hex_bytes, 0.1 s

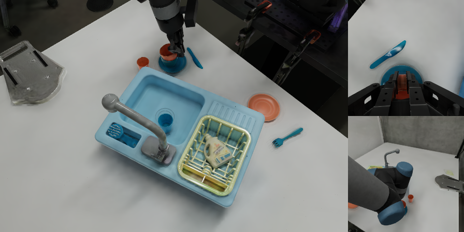R 9 611 546, 23 97 -4, -14 0 -99, 13. Camera 685, -2 89 45, 100 2 0

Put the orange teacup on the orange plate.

8068007E8800800800FFF
